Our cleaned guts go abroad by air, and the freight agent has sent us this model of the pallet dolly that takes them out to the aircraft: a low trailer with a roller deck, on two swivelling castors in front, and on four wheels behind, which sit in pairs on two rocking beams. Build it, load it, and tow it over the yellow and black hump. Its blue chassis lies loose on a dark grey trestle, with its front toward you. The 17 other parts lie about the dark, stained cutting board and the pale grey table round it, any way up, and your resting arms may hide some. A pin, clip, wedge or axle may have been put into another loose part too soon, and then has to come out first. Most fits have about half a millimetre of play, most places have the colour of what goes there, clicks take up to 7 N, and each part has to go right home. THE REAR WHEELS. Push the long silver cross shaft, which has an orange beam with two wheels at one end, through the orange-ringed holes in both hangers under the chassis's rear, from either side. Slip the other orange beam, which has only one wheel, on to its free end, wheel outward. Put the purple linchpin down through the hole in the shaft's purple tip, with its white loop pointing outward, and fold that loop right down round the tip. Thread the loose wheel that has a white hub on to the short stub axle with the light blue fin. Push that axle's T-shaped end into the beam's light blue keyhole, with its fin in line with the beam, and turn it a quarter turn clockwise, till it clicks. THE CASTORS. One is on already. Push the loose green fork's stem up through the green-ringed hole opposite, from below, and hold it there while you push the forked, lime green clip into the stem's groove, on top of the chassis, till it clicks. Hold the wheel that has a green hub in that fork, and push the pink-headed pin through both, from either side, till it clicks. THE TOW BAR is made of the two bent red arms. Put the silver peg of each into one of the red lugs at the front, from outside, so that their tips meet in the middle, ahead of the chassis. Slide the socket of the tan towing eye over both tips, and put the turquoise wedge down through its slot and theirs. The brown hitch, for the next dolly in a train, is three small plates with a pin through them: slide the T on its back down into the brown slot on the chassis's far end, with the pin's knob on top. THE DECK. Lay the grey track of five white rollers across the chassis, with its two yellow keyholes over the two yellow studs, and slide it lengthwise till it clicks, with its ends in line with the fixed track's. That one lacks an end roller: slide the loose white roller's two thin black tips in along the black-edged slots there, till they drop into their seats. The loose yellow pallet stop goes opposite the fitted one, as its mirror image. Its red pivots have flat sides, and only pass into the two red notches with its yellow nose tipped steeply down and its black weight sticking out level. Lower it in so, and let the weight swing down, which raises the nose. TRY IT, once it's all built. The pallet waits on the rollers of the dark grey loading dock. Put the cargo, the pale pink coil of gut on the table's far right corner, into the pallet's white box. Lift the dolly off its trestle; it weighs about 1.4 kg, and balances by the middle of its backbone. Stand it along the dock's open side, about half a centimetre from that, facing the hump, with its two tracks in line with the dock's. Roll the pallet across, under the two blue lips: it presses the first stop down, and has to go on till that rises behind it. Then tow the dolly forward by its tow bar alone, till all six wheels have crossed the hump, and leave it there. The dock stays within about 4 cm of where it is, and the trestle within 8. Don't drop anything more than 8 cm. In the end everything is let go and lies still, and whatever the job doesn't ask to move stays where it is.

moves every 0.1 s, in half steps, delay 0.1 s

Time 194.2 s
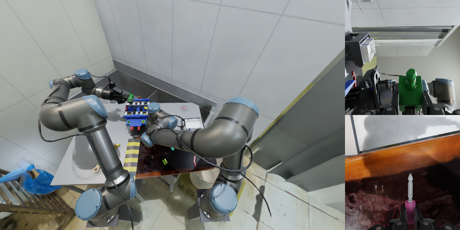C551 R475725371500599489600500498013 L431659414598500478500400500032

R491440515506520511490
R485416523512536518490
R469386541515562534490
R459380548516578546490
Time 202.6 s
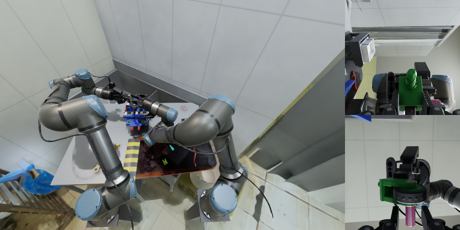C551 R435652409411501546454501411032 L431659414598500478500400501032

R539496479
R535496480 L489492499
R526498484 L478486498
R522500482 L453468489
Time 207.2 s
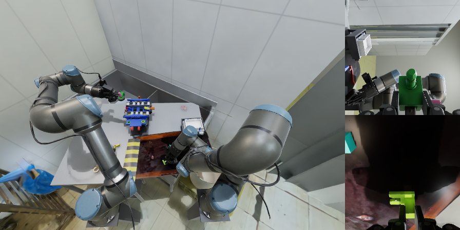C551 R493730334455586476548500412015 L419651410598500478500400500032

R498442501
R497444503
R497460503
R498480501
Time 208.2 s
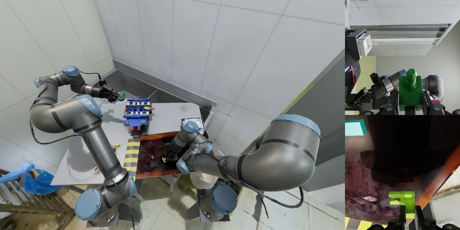C551 R493720334455586476548500412015 L418652411598501480501400499032

L438562532514480512490
L415588538521474517490
L406598537525472521490
L401608530528472526490
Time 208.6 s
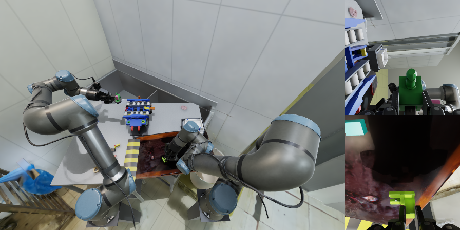C551 R493720334455586476548500412015 L407664416599510492509401490032

L402610525530474527490
L405614512533478532490
L410618506534480536490
L420624493538484544490
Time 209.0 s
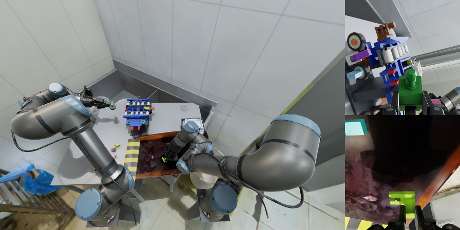C551 R493720334455586476548500412015 L389684420595528511530409473032

L428630486540486550490
L451630468544490562490
L472622459545490569490
L491578466530494550490
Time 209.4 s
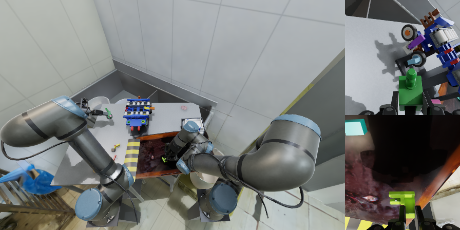C551 R493720334455586476548500412015 L378711415576556532565440453032

L524558460529498549490
L556550448532500556490
L600540433539504561490
L616516437533506551490
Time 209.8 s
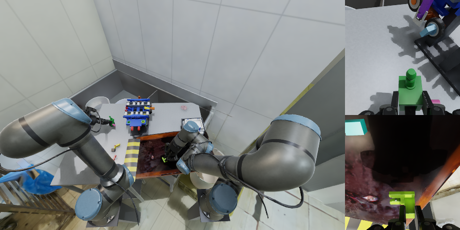C551 R493720334455586476548500412015 L384720408557570544579470446032

L634498444526510533490
L635492448520512522490
L623488458513514510490
L609488464509514505490
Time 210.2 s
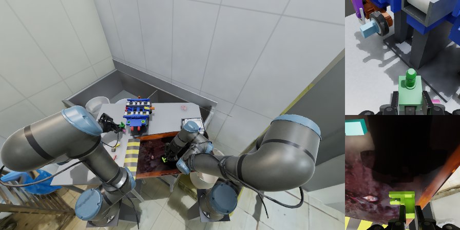C551 R493720334455586476548500412015 L411720396545572553577498437032

L575492476506510501490
L553494483504506499490
L522496495
L509498498
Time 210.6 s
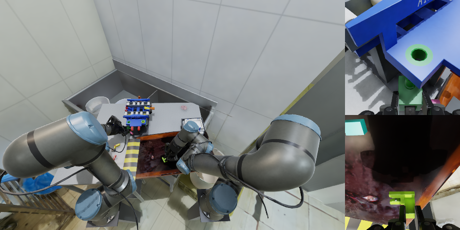C551 R493720334455586476548500412015 L421719393547571552574500433032

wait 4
L500494500
L500490500502502499490
L500488500
L500490500
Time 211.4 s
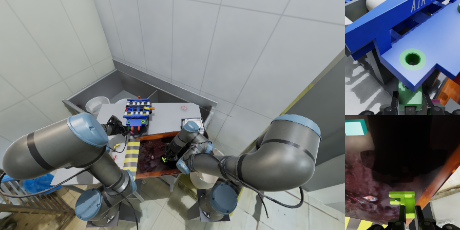C551 R493720334455586476548500412015 L422718392548570552574500433031

L500494500
L500496500
L498494501
L498490501
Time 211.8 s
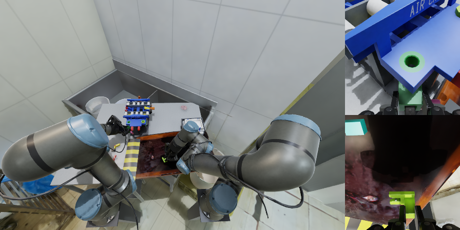C551 R493720334455586476548500412015 L422717392548570552574500432031

L498488501
L497490500
L499490498
L499490498
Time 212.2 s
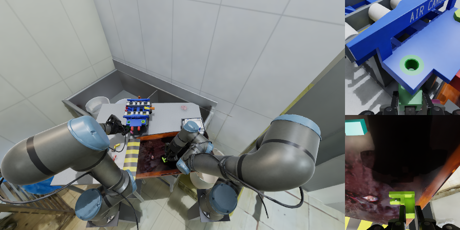C551 R493720334455586476548500412015 L422715392548570552574500432031

L503490500
L503492503
L501492504
L498492504
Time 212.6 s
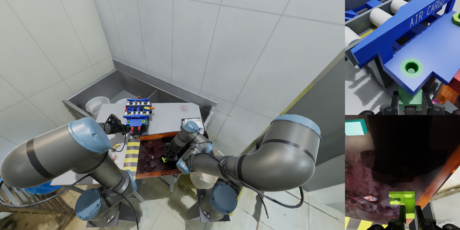C551 R493720334455586476548500412015 L422714392548570553574500432031

L497492503
L496490501
L497490500
L500490500
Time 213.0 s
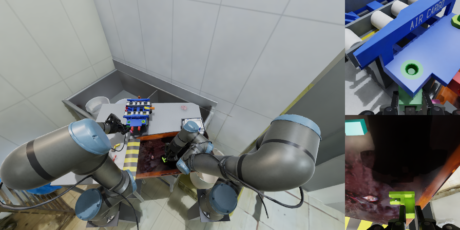C551 R493720334455586476548500412015 L422713392548570552574500432031

L501490502
L501488502
L500486503
L498484501
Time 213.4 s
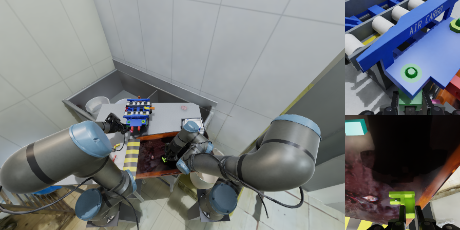C551 R493720334455586476548500412015 L422711392548570553574500432031

L498484501
L498484501
L500492500
L500496500
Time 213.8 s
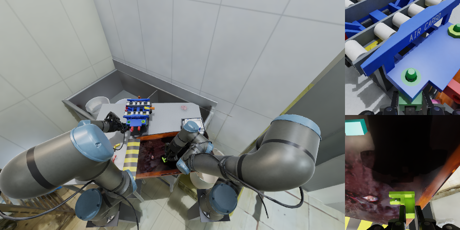C551 R493720334455586476548500412015 L422709392548570552574500432031

hold
hold
R497490505
R493480511
R480456529
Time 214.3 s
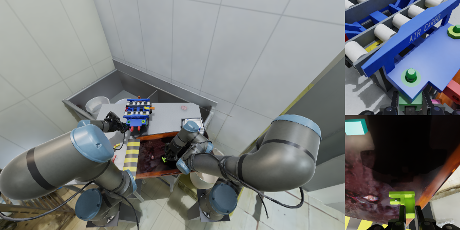C551 R492718335455586476548500412015 L422708392548570553574500432031

R468442543
R443428566
R428426576500498500490
R414430584500496500490
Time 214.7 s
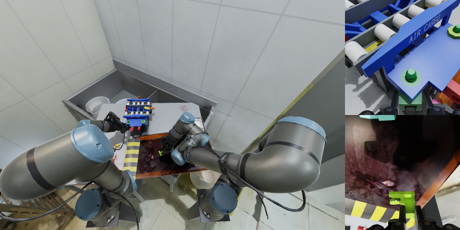C551 R483706345455586476548501412015 L422708392548570553574500432031

R411438584499494498490
R407446585
R404450585499496498490
R398458584502496499490
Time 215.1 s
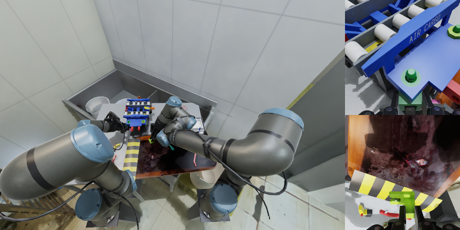C551 R468696359456586475550500414015 L422708392548570553574500432031

R396464584
R391476582502496499490
R391482582
R400500567499496498490
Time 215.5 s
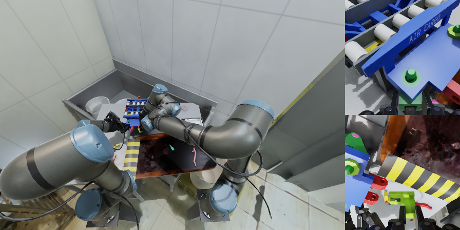C551 R449690374457587474552501415015 L422708392548570553574500432031

R413510557
R439520533
R459520520
R484516505
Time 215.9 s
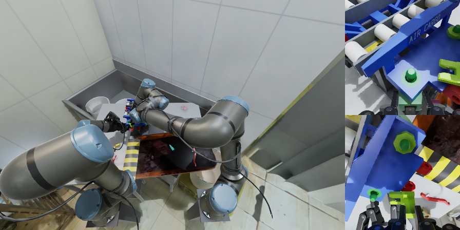C551 R434691384458587473553500416015 L422708392548570553574500432031

R493508503
hold
hold
R493506508500498503490
R487510513499498506490
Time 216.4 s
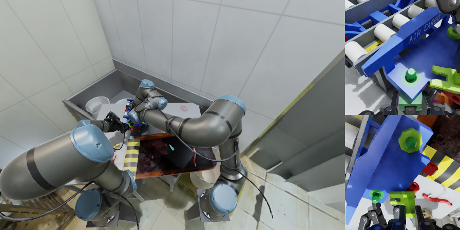C551 R432692384458587473554500416015 L422708392548570553574500432031

R488510514
R492508512
R495504509
R496502508
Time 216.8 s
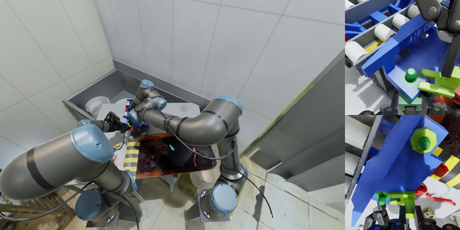C551 R430694386456586473554501416015 L422708392548570553574500432031

R498500510
R496500511
R496500511
R498502507
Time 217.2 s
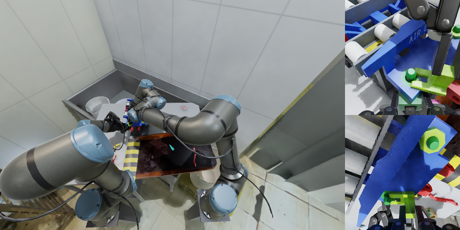C551 R429694388456586473554501416015 L422708392548570553574500432031

R498500504
hold
hold
hold
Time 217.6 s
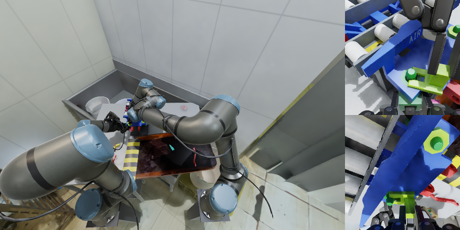C551 R429694389456586473554501416015 L422708392548570553574500432031

hold
R500500503
R498500507
R495500509
R493500511
R493500511
R495500509
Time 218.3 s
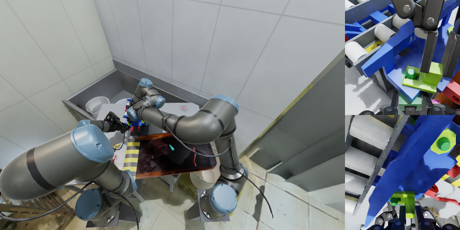C551 R428694390456586473554501416015 L422708392548570553574500432031

R496500508
R497500505
hold
hold
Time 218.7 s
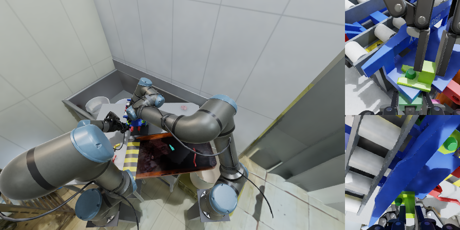C551 R427694391456586472554501416015 L422708392548570553574500432031

hold
hold
R500500503500498500520
R500500503500498500520
R500500503501500502520
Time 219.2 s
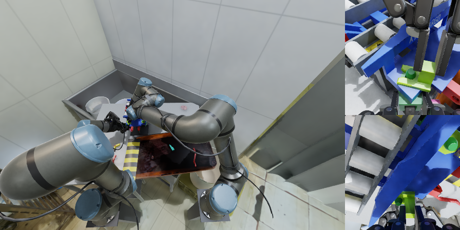C551 R427693391456586472555501416019 L422708392548570553574500432031

R502502499500500500510
R506494501
R508484504
R514470512
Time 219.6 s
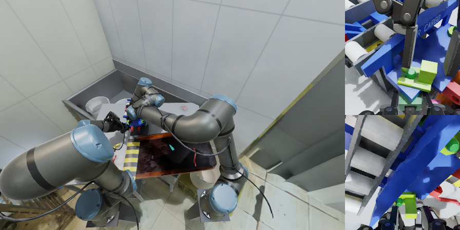C551 R428693392457586472555500416034 L422708392548570553574500432031

R518458513
R517460512
R513470507
R505484503
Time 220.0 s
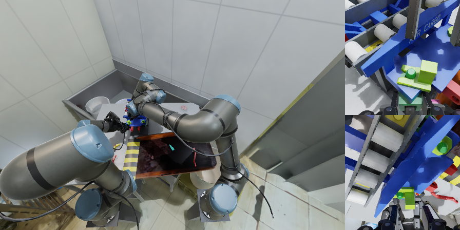C551 R431687394457586472555500416034 L422708392548570553574500432031

R503492503
hold
hold
hold
L500500500500500500520
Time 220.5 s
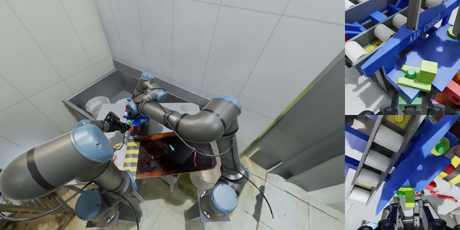C551 R431686394457586472555501416034 L422708392548570553574500432031

L500498500500500500520
L500500500500500500520
L498500501500500500513
L495494497
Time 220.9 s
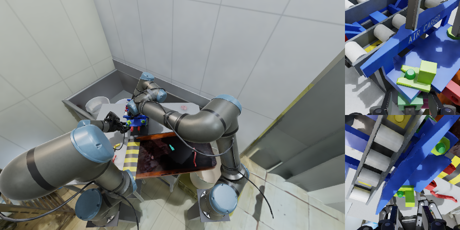C551 R431686394457586472555501417034 L422708392548570553574500432051

L491488492
L482476484
L478468479
L479470481
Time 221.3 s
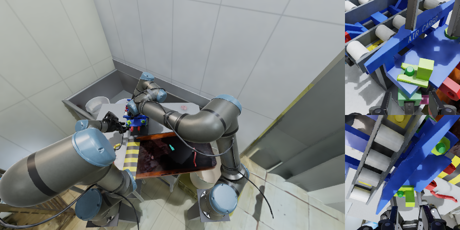C551 R431686394456586472555501417034 L420706390549570552574500432051

L483478485
L492490493
L496494498
hold
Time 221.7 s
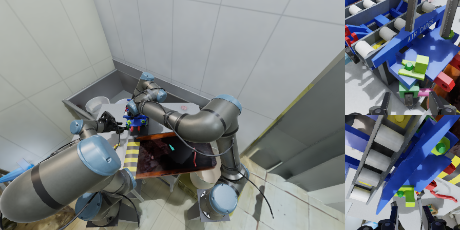C551 R431686394456586472555501417034 L418702388548570552574500432051

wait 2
L491496492497496497500
L483494483493490495500
L470498465476472483500
L462506456463456473500
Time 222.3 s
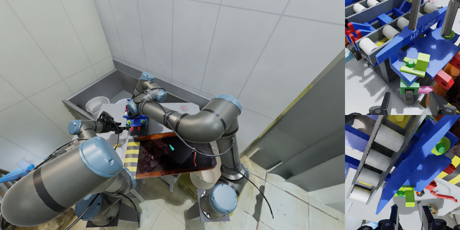C551 R431686394456586472555501417034 L415701385548571552578494437051

L456512448447436463500
L454516449442428459500
L456520448435422457493
L454524449438422458493
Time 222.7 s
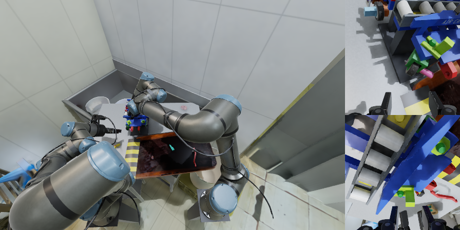C551 R431686394456586472555501417034 L407704376545577546589457484051

L458526451436420459493
L458528451437418460500
L461530452436418462500
L461534452436418462500
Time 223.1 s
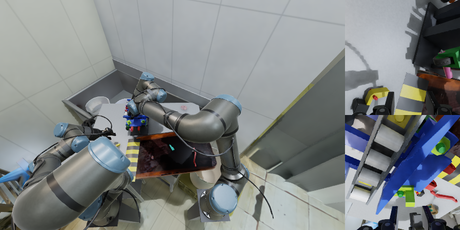C551 R431686394456586472555501417034 L400708368544582538571443540044

L461538452434420463500
L461540452433420464500
L465544454441428471500
L469546458447436473500
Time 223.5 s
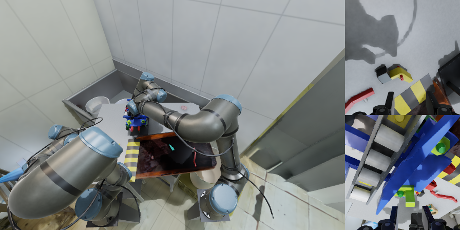C551 R431686394456586472555501417034 L392716358547585525519463591044

L479542468466458484500
L487534477478476489500
L496518488493492498500
L499510493
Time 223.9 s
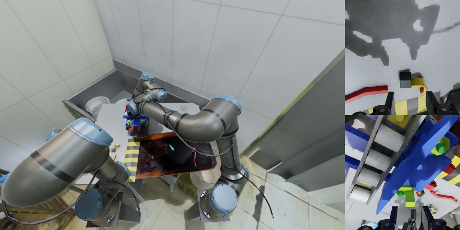C551 R431686394456586472555501417034 L389722354549584521498477597044

hold
hold
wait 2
L507510502
L514520504
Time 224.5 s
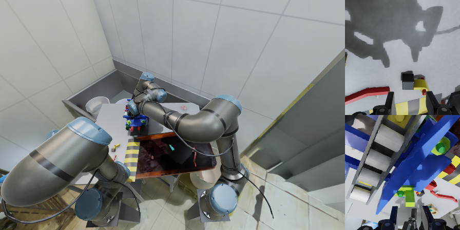C551 R431686394456586472555501417034 L389723353549584521497478597044

L526536510
L534546511502500499500
L533546512
L526538510
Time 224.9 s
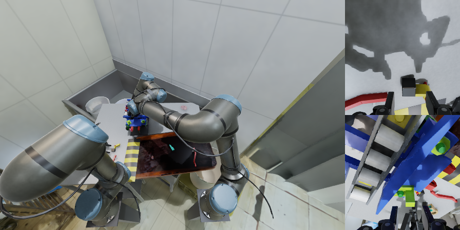C551 R431686394456586472555501417034 L394729355550584521497477597044

L515524506
L511516504
L504506502
L504504502
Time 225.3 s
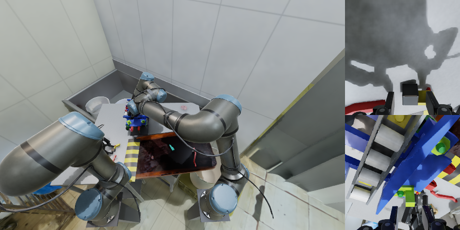C551 R431686394456586472555501417034 L397734356550584521497477597044

L503500500500500500460
L503500500500500500460
L500500500500500500460
L500500500500500500473
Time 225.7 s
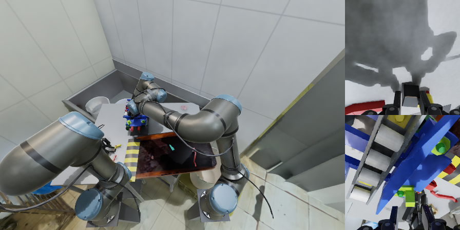C551 R431686394456586472555501417034 L397734356550584521497477597023

L500500500500500500477
L500500500500500500477
L500490500500500500477
L500480500
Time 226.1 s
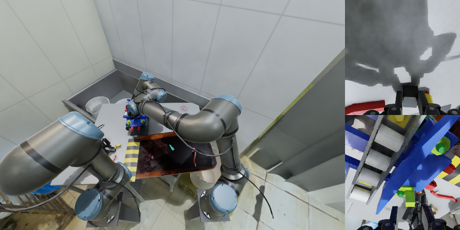C551 R431686394456586472555501417034 L397734356550584521497477597023

L498458501
L498442501
L498446501
L498460501
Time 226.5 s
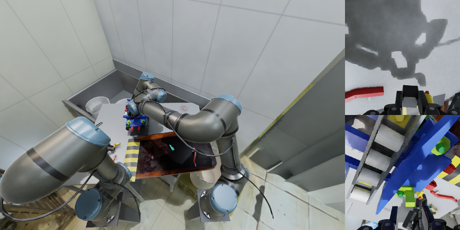C551 R431686394456586472555501417034 L397725356550584521497477597023

L498482501
L498492501
hold
hold
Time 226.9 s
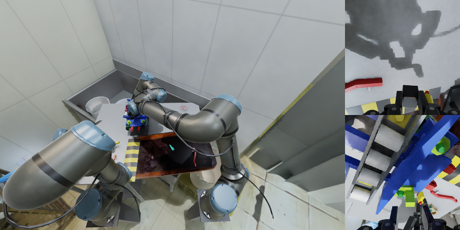C551 R431686394456586472555501417034 L397723356550584521497477597023

R505492503 L501488504503502503490
R512484508501500502500 L501478507505504506490
R529466523508496509500 L503454526520514522490
R543454535513492516500 L504438540533526535490
R565442553523486525500 L509414565551540554490
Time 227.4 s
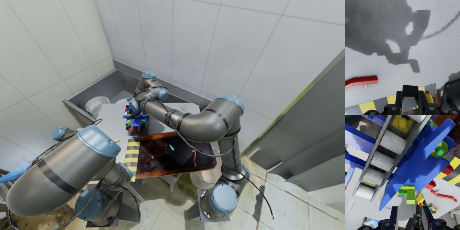C551 R434682397454585474556505417034 L397718359544586525504470595023

R579440563531482532500 L512404575557546562490
R589440572540478537500 L515394586563548565490
R589444575546476538500 L516392587563546562490
R578458568545480531500 L515394593563546560490
